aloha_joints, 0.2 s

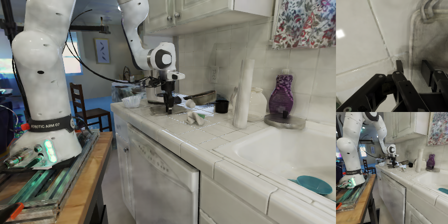R joints 21 21 15 -129 -13 149 41, 431 323 21, 0 -1 -100, -11 99 -1, 33. Camera 288 -620 284, 14 95 -27, 99 -15 -3
[0.369, 0.369, 0.260, -2.256, -0.225, 2.609, 0.715, 0.38]

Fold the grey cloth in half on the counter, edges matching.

[0.368, 0.362, 0.261, -2.262, -0.223, 2.608, 0.714, 0.01]
